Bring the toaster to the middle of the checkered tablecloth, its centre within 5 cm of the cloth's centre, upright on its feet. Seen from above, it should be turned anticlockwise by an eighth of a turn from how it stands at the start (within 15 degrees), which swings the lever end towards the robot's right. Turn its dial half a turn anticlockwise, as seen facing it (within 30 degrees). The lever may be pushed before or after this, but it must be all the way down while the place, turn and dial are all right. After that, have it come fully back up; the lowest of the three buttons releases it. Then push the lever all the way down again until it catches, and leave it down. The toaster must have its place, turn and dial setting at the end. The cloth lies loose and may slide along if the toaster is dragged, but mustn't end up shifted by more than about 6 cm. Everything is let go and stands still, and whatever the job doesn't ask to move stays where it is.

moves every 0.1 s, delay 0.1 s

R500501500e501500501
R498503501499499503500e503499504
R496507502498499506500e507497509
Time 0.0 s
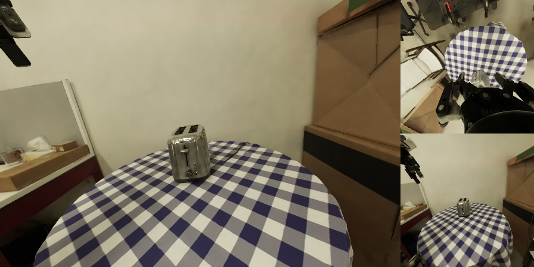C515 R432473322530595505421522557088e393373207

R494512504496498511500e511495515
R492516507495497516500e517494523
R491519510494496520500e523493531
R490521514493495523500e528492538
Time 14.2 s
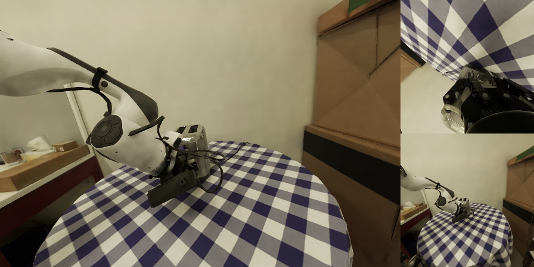C515 R482570375530573561408538500043e391445303

R497499499
R497499499
R497499499
R495496496500501503500
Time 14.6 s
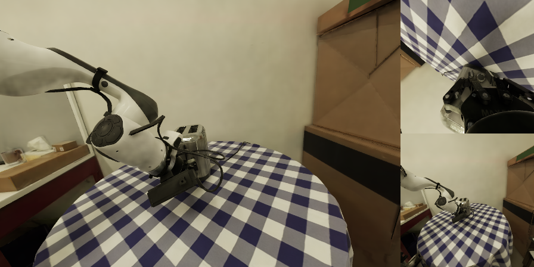C515 R482570375530574561408538499043e391444303

R493492493501501506500
R494488489501502513500
R495485488502502518500
R497484490503503524507
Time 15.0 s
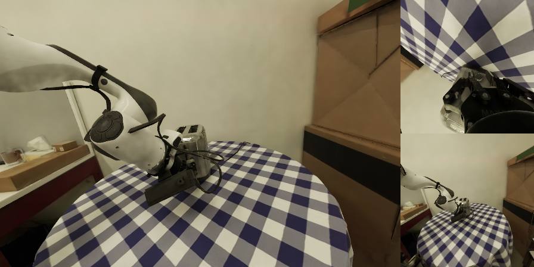C515 R480570374526576559405533500043e393441302

R499484491504503527507
R499486493504504529509
R498489495504504529500
R496493496504504530500
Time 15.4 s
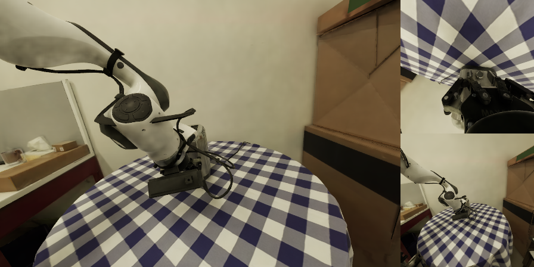C515 R481567372509580559400509503051e405432302

R495496497504503530500
R494499496503503530500
R495500497503504529500
R496502500502504529500
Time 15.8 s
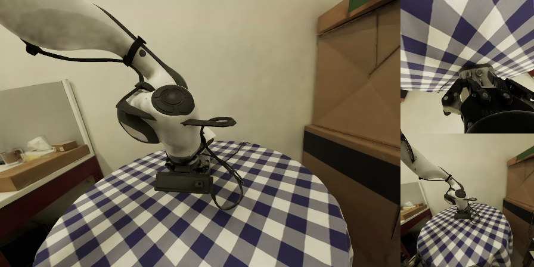C515 R481565371487578561402480506052e418428300

R497504503502504529500
R496507505502503526500
R497511507502503524500
R496516507501502518500
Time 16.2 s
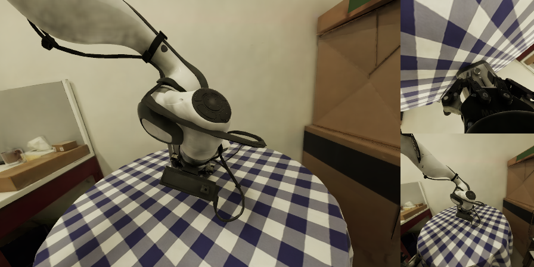C515 R481564372470571564412454509052e428429298

R494519507500500513500
R493520508500499509500
R492519508499499506500
R492518508499499504500
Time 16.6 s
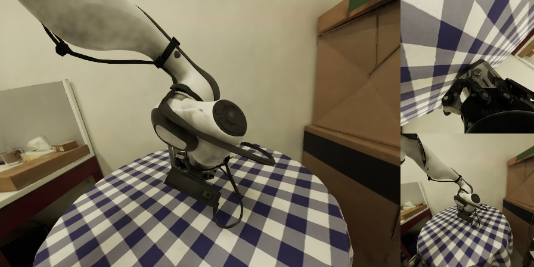C515 R480566374463566565418444510052e433432298

R494516506500499503500
R496513503
R498512500
R498511499
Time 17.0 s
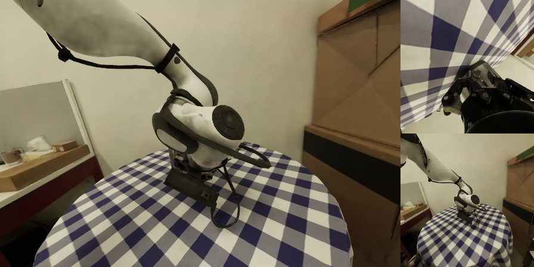C515 R479567375462566565419443510052e433435298

R499510499
R499510499
R499508500
R500506500
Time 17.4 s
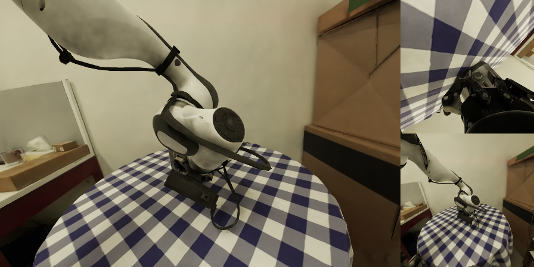C515 R478569375461566565419442510052e433436299

R501503501
R502500502
R502498502
R501497501
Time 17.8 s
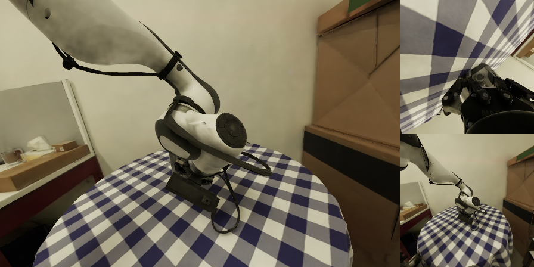C515 R478571375460565564420441509052e434438299

R501498500
hold
hold
hold
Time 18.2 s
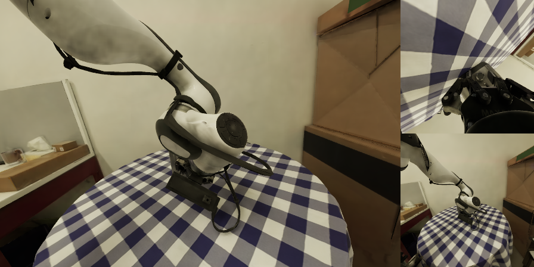C515 R479570376460565565420441509052e434438299

R498499499
R498499499
R498500499
R498500499
R499500498
R500500498
hold
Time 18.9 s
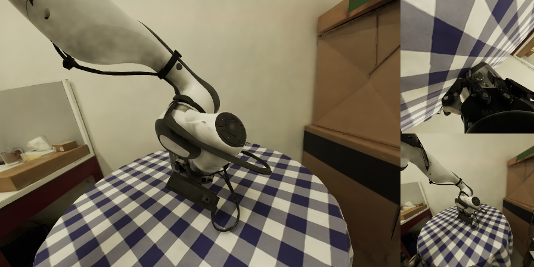C515 R478570376460565565420441509052e434438299

hold
hold
hold
hold
R499499500500500500460
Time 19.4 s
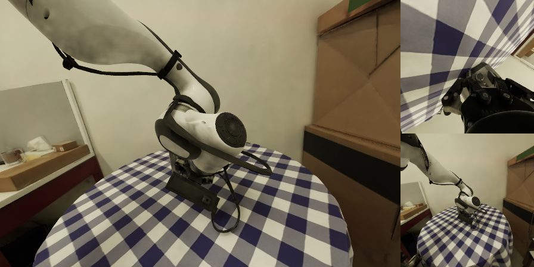C515 R478570375460565565420441510052e434438299

R499499500500500500460
R499499500500500500460
R500499500500500500462
R500499500500500500472
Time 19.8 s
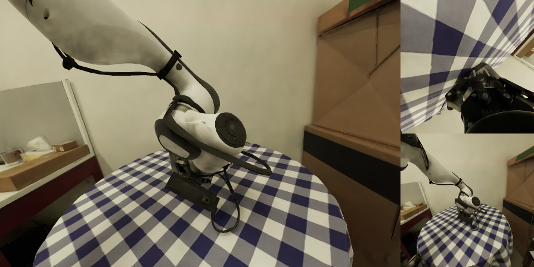C515 R478570375460565565420441509026e433438299

R501499500500500500476
R501499500500500500476
R501499500500500500476
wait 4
R501499500500500497490
R502499500499500495490
R502500500499500491490
R502500500499499487490
R502500500499499483490
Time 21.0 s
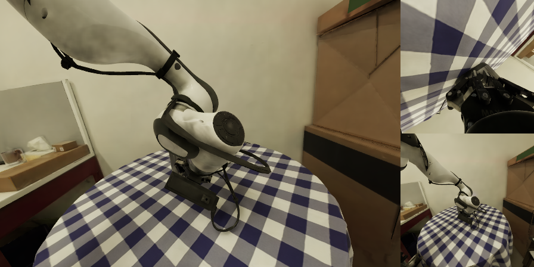C515 R478570375462566564418444509025e432437299

R503500500499498479490
R503500500499498477490
R503500500499498476490
R503500500499498477490
